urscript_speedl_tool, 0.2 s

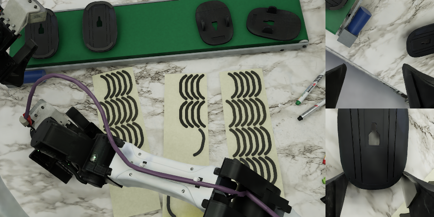R -282 828 253, -57 69 44, 61 0 79, 79. L -391 692 398, 18 97 16, 67 0 -74, 87. Camera 852, -9 92 38, 100 9 0

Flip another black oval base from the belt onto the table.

speedl(in_tool([0.002, -0.001, -0.002, 0.00, 0.00, 0.00]), a=5) # right
rq_move(76) # right
speedl(in_tool([-0.002, 0.002, -0.001, 0.01, -0.01, 0.01]), a=5) # left
rq_move(0) # left
